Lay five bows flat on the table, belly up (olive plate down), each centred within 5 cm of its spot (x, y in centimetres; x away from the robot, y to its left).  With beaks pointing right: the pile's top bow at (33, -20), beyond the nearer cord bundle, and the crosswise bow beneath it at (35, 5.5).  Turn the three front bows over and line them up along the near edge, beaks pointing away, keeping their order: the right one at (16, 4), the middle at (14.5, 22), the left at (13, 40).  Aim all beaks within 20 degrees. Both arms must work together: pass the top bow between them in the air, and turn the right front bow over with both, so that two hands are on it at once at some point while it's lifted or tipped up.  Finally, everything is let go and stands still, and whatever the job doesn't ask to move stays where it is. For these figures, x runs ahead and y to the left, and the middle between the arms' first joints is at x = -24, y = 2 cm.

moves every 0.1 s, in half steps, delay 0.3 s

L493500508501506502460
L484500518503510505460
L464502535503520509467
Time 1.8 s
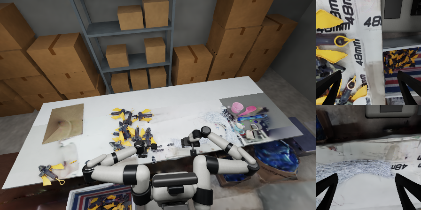C551 R554764357503600499400503495089e616698303 L464772350503600500503500400089e409686294

Re498482501 L447502551506528514488
Re497478503 L432500565509536519500e510472503
R502496507 L429502569510540522500e508476507
R504496507 L429496577512542522500
R501504498 L439496578511542520500
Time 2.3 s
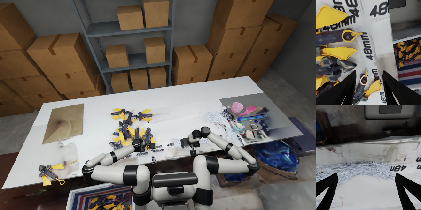C551 R553765356502600498400502495089e616697303 L455773358495600504481503402042e410685295

L435498577511542520500
Re496478501 L435498577511542520500
Re495474503 L437500577511542518500
R502492507 L439500580511542518500
R501496504 L445508573510540516500
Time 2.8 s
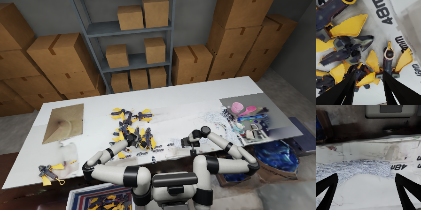C551 R554765357503600498400502495089e615696303 L439774374482597516448504415042e411683296

R498504493 L451520565509536513500
R498504493 L468534551506526508500
L480542538505516506500
L498538522504508501500
Re496482501 L502530513
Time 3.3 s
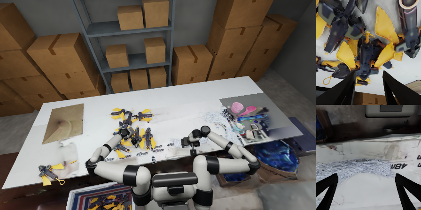C551 R554764357502600499400502495089e615693304 L423776391476592531422500438042e412686302

Re496484501 L503512511
R500494506 L501502511
R497496503 L503496511
R497504495 L503496509
R497504495 L502496509
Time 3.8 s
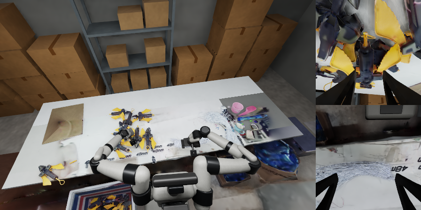C551 R555764358503600500400503496089e614691304 L421783394476591533418499442042e414691305

L502496509
L500498506
L501498504
hold
hold
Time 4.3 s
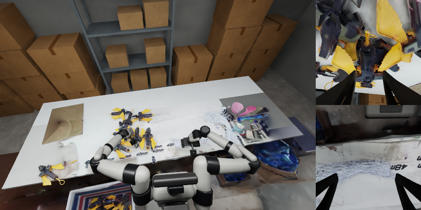C551 R554764357503600499400503495089e614691304 L421783394476591533418500442042e414691305

hold
L499510502505500497500
L502520501510502495500
L499542498513502491500
L497556495513502491500
L496558493506500495500
L493554496
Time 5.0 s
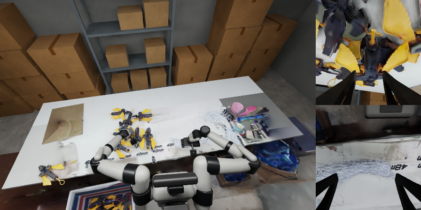C551 R554764357503600499400503495089e614691304 L422786397481589541417508444042e414694306

Re496486501 L501536504
Re496484501 L507524506
R501494504 L501512502501500498472
R501496504 L499508498500500500472
R501502496 L499506498500500500484
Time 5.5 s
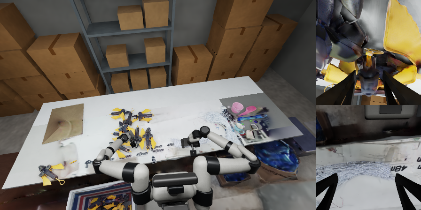C551 R554765356503600498400502495089e614690304 L421796397482588543418510444042e414699307

R501502496 L499506496500500500485
R499502496 L499506496498500499485
L499506496
L499504496
L499504496
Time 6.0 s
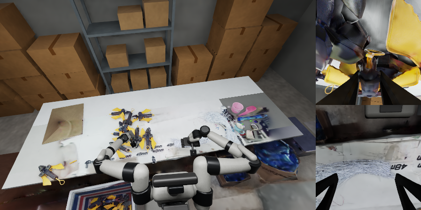C551 R554764357502600499400502495089e614689304 L421797397482588544418511444031e414700307

L499504496
L499504496
L499504496
L499502498
hold
R496500505499502502460 L501494498
R491498508497504503460 L501486498
R481496515493508508468 L504464499
R473492521491512510488 L506444500501502502490
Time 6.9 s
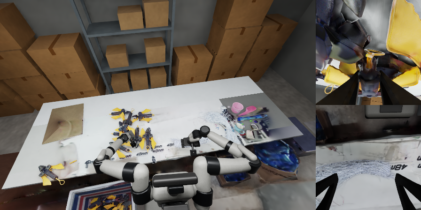C551 R554764357503600499400503496076e613690305 L421797397482588544418511444031e414699307

R463490533488518513500 L525434501503512505490
R455488539485520516500 L541432502503522509490
R449488543484522518500 L575446493504534514490
R447488545484522518500e473520542 L593456488504542516490
R446484547484522518500e470516543 L605462485504546516490
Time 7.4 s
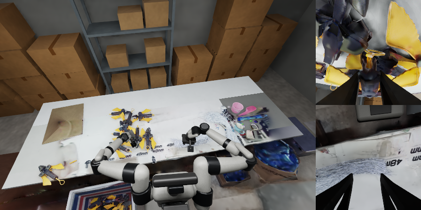C551 R548764363494599491400494507042e611694309 L424790395484589543415510448031e413695305

R444482546484522520500 L603460489505546518490
R443484545484522520500 L608460488505548518490
R447486545484522520500 L616462489504550516490
R447484545484522520500e466512536 L614464488504548516490
R447484545482522520500e466508536 L612464488506548516490
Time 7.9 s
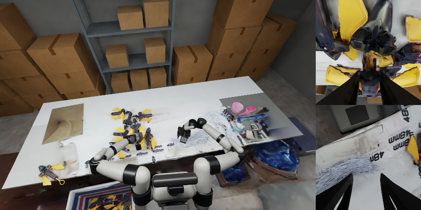C551 R536761374475595480406481529042e605700319 L446783389489587549402497482031e414690305

R447482545484522518500 L615464486506548516490
R446484540485520521500 L613464484506548516490
R454486534487516517500 L615464486506548516490
R462488528489514516500 L615464484506550516490
R473494515491510510500e483498514 L608466486506546516490
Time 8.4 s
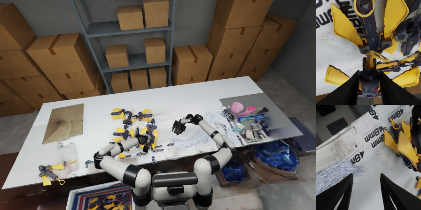C551 R525759385456586474418473551042e598704327 L473778384499586552404484524031e419688311

R482494511494506507500e488490511 L601468484504542514490
R492494506 L572474490503530509490
R491490503 L547480495505520506490
R494492500 L523488499503510503490
R496494499 L510490501
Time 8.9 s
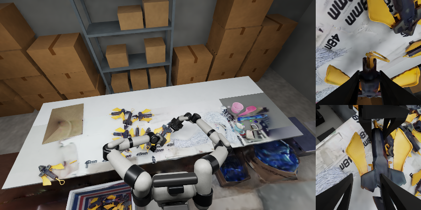C551 R519758391446580472426471561042e593706330 L500772380508585551424472558031e428686320

R496494499 L506490502
R496494499 L503490503
R498496499 L503492503
L503492503
L504494501
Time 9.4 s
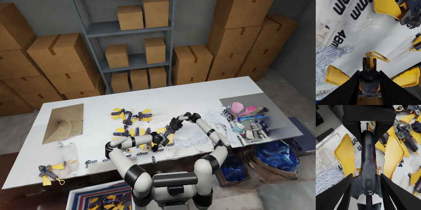C551 R518757391446579472426471561042e593706331 L502771379509585552426471560031e430686322

L502496501
hold
hold
hold
hold
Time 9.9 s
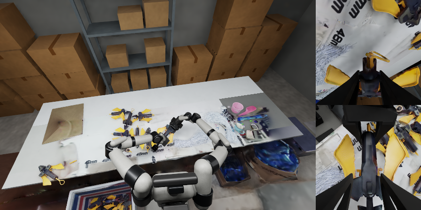C551 R518757391446579472426471561042e593706331 L502770380509585553426470561031e431685322

R492508498
R487516496
R473536492503498503500
R466552488
R465558479502498501500
R466552481
R472540488
R476536489
R484528489
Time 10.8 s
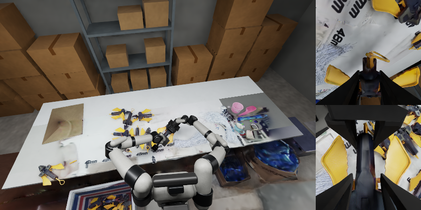C551 R512764389444579474426467559042e591710331 L502770380509585552426470561031e431685322

R488522492
R495514496500500500473
R497510497500500500473
R497506497500500500481 L505500497
R497506497500500500481 L505500497
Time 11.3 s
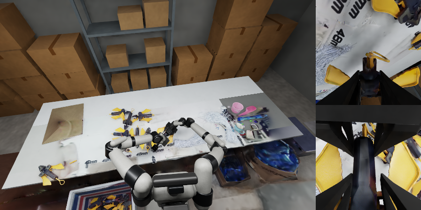C551 R508770388444579474426467559039e589713332 L501770380508585552426470560031e431685322

R497506497500500500481 L505500497
R499506498 L505500497
R499506498 L505500497
R498506499 L505500497500502500514
R498506499 L505500497500502500513
R499504498 L505500497500500500511
L495502503
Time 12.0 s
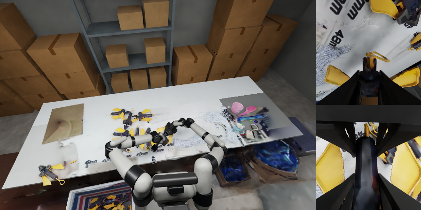C551 R507770387444579474426467559035e589714332 L501770380508585552426469560032e431685322

R501496502 L492500506
L493500504
L492492498
L492484491
R508502507498504499490 L492462479
R515506513496508499490 L486448471500498500500
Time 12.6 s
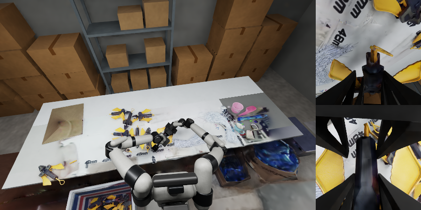C551 R507771387444579474426467559035e589714332 L502770379509585552427470561043e431685322

R532512526492520498490 L466458480499488498500
R542514540490528497490 L449476489497478495500
R559520553487536496490 L431510509492466491500
R568524558483542495490 L421534518489458488500
R570524559483544495490 L413554524487452488500
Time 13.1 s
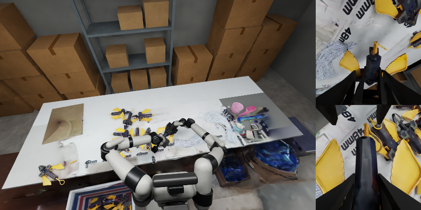C551 R511773391443579477432470567035e589714332 L499762373508586550423474558043e427680317

R568522560485542495490 L410562523485450487500
R568526560484542497490 L411562526486450485500
R564528559484542497490 L411560526486450485500
R557538555484540497490 L418562522486456485500
R554542556484540497490 L430566519488460486500
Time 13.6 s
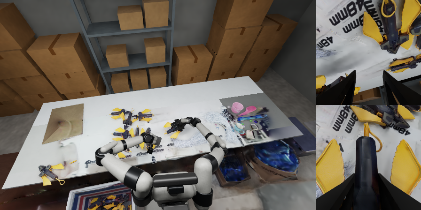C551 R527779405440579487457483589035e589714331 L483771377501590543406487530043e421683312

R548544548484534497490 L449566516490470491500
R540544539486528498490 L465566512493480494500
R522532525490518499490 L487550509497490495500
R510522516494512500490 L503536505
R498508506 L503516505
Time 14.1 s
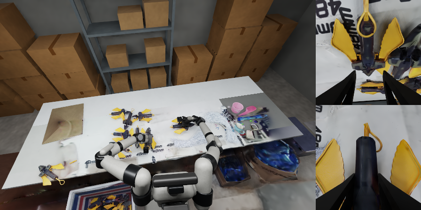C551 R544789420440580499493496600035e583717335 L464788382496594534400498496043e419691311

L500504506
L498498506
L498500506
L497500503
L497500503
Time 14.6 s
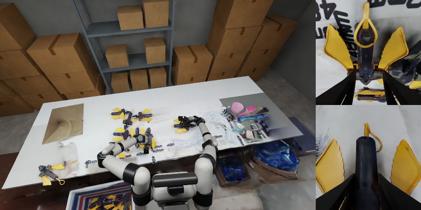C551 R545793422439580500499500600035e578719338 L465793382497594533400499495043e419695313

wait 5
R502508501 L501508502
R502516501501500498490 L505518506500504500500
R502532499501500496490 L508534507
R502542501 L515546505498506499500
R501542498501502498490 L513548504
R494540492 L510544503
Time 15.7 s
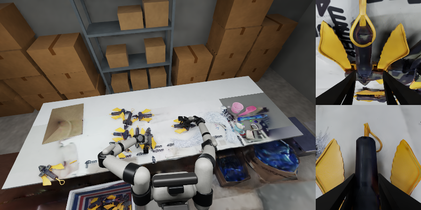C551 R545794422440580500498499600035e577720338 L464795384497594534400499495043e420696314

R493526496 L508530502
R495518496 L508522502
R497510495500498500514 L505510504500500500472
R499504498500498500509 L506504502502500501472
R501502498500500500508 L502502501500500500483
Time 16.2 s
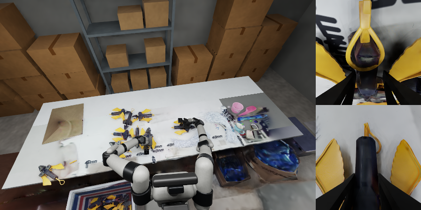C551 R546802423442581501500499600035e571724339 L465805385498594533400499497043e423703317

L501502498500500500483
L503502497500500500483
R508502502 L501502496
R506500502 L501502496
hold
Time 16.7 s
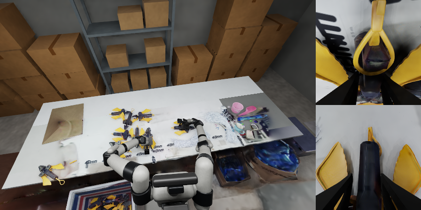C551 R545802422441581499498499600043e571724339 L466806386498594534400499497033e423704317

hold
hold
hold
R504492499 L502492499
R508482500 L501482498
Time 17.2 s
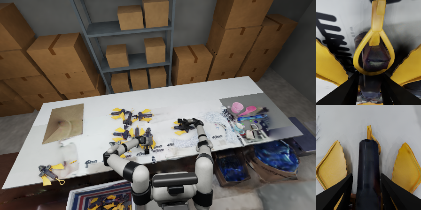C551 R545802422441581500499499600043e571724339 L466806386498594534400499497033e423704317

R520460504 L500460500
R525440506 L493444504500498500490
R522428502508500502500 L494432513499494489490
R513422500513498506500 L497434516497490480490
R487440480521496515500 L503440518497484468490
R467454465527494523500 L511446518496480459490
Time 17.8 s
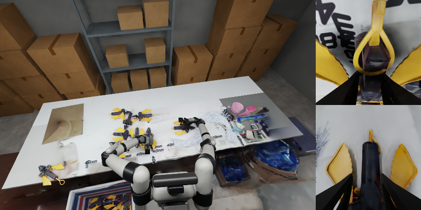C551 R547795421440580500498499600043e577718338 L468800384501595532400502497033e422700316

R446466449531488530500 L512452516495480455490
R440476442534488533500 L510456516495480455490
R432476440536488534500 L505464510493478454490
R428474439534488533500 L505462512493478454490
R428472441536488534500e518542468 L508458515493478454490
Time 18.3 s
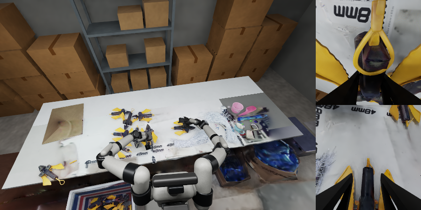C551 R538779415425565514495474596043e593713329 L471786388527591530407533482033e418696312

R428474441536486534500e509550471 L509458517493478454490
R426478440535486536500 L510458516495478455490
R424474442536486534500 L509458513495478455490
R415464441537486536500 L509458513493478454490
R415460441537486536500 L507456517493478452490
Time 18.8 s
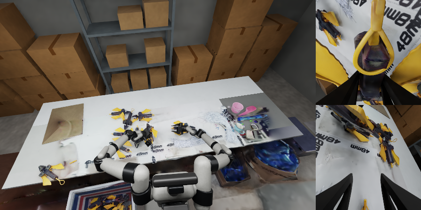C551 R519771400407530522499440580043e597723321 L476776390558574533436567462033e415698309

R422466445533488535500 L506460516494480457490
R426468449532488533500 L504462514495482461490
R444476463522490523500 L503470511498486472490
R460482473516492517500 L499478510499490481490
R481490488508496509500e483524493 L498484508501496490490
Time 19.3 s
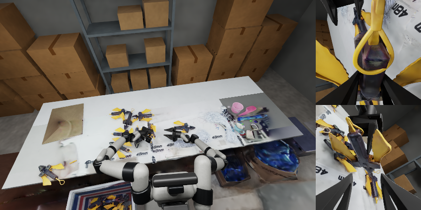C551 R501763388401496516512419558043e592735318 L479768392576551540473581448033e414701307

R491496495 L498486506
R495502494 L498488508
R495498494 L498488508
R495496496 L496488507
R495496496 L496490507
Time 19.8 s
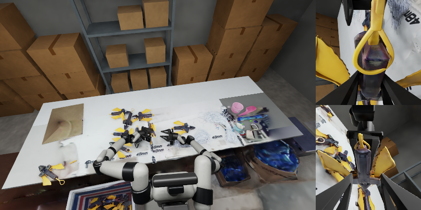C551 R497761385402488513517417553043e588742317 L480766393578545542481582446033e413703306

R497498497 L496492505
R497498497 L499496504
hold
hold
hold
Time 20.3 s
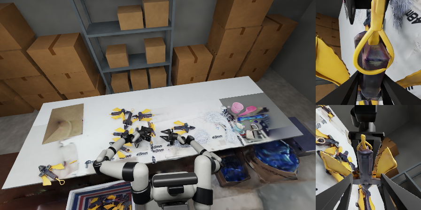C551 R496761384401488512516417553043e587742317 L479765393579544543482583447033e413703306

hold
R490500499
R481500501
R462500501501500502500
R449502502
R447502503499502502500
R453504505
R458504502
R463504504
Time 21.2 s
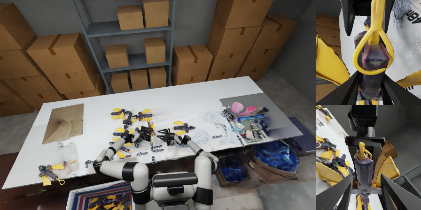C551 R489759384402485511518417552043e583744318 L479765394579544543482583447033e413703306

R476506503
R484508504
R493510502501500498472
R498510501501500498472
R501506502501500498484
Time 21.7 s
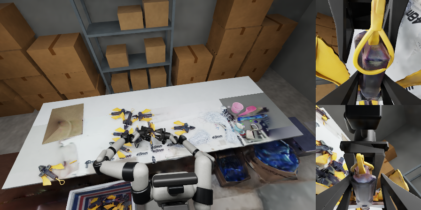C551 R480758385402484512520417552043e578746319 L479765394579544543482583447033e413703306

R501506502501500498484
R500508500499500498484
R502506501
R501504502
R501504502 L501502498499500502514
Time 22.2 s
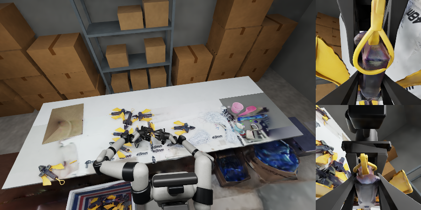C551 R479758385402484512519417552032e577747319 L479765394579544543483583447033e413703306

L501502498499500502511
L501500498500500500509
hold
hold
hold
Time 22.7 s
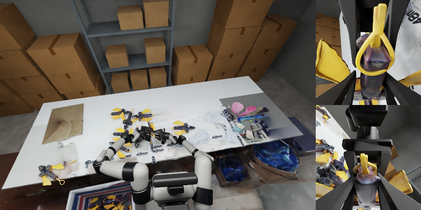C551 R480759385402485512519417553032e577747319 L479765394579544543483583447042e413703306

L493496496
L486492492
R501502496504500495490 L467482484
R504504493505498489490 L457474477
R508506486511496476490 L446476480502502507500
R513508483515494465490 L441482487502504513500
R519512479519494458490 L448498499505510525500
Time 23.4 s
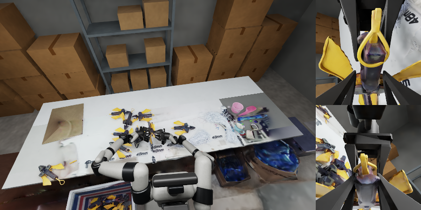C551 R480760385401488512517416552032e579746319 L476763391579545543482583447042e412700304

R523514478521494452490 L451516510506512535500
R524516476521492452490 L456524522506514542500
R523514478521492452490e541456496 L465524525508518542500
R523514480521494452490e535458496 L472524529508520542500
R522514475521492452490 L471528527506520542500
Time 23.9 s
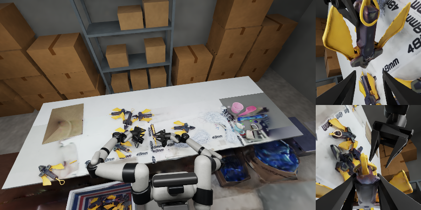C551 R483764379402521507484410540032e589737319 L462764389571558539463579451042e411695301

R523514478521492452490 L469528528506518542500
R524510482521494452490 L469528528508518544500
R523510480520494454490 L469526528508518544500
R521510477520492454490 L469524528508518542500
R521516479521492452490 L466526530508518542500
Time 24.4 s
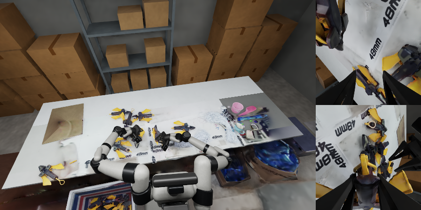C551 R489769372422563509440423521032e597725319 L452772395548582532425557466042e414695308

R520518481521492452490 L467528528506518543500
R518530480520492454490 L469526528506518543500
R516542482521492456490 L472524529508520542500
R511550478521492456490 L473532527508518538500
R511554478519492456490 L475544522504514535500
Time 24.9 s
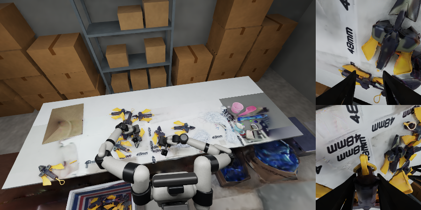C551 R495775367452586516413451507032e598718321 L444779400522592532406528481042e418697313

R508550481518492460490 L485552516501508523500
R508550486517494463490 L494554513500506515500
R505536491512496474490 L500548506
R497522495509496484490 L505534506
R496506501506498493490 L507516506
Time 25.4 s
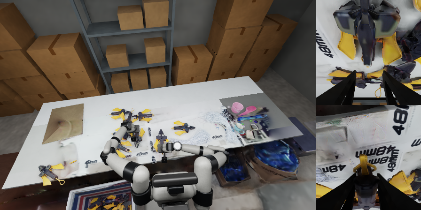C551 R500790361488595529401489495032e593721324 L437787407498594535400500494042e422700318

R496500501 L505506506
R496500501 L503502503
L503502503
R496498501 L503502503
R496498501
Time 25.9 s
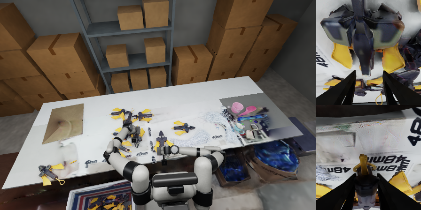C551 R501794360498594534400500493032e590723325 L437792407497594534400498495042e425704321

R496498501
hold
hold
hold
hold
hold
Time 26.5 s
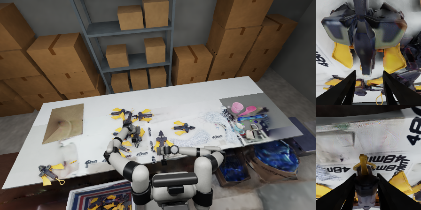C551 R501794360497594535400500493032e589724325 L437793407497594534400499495042e425704321

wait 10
R501510498 L502504501499498504500
R501518498498500501490 L502508501499498510500
R500536494497498503490 L505518504496496520500
R499548489497496503490 L510526503493494525500
R499548489 L513534504494496519500
R499540489 L511536503497498511500
R497524495 L496540499496498507500
R497514495 L492538500
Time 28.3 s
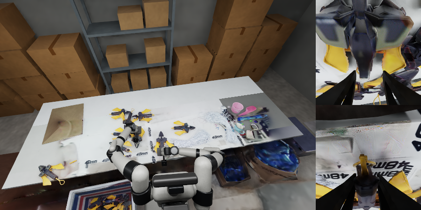C551 R501800360496594534400499493032e589726324 L438796409484593533401487492042e428706324

R497506495498498501514 L497524503
R497504495498498501512 L505516504
R499504496498498501510 L504508501500502500473
R499504496 L502504501500502500473
R501504496 L500502500500500500483
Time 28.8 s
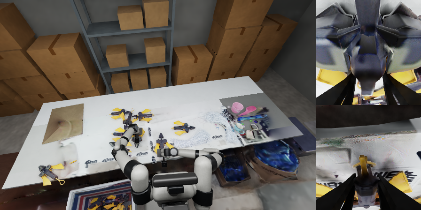C551 R501804360496594534400498492037e588728323 L437804410480593530402482491042e433711327

R501504496 L501502498500500500483
R501504496 L499502498499500502483
hold
hold
hold
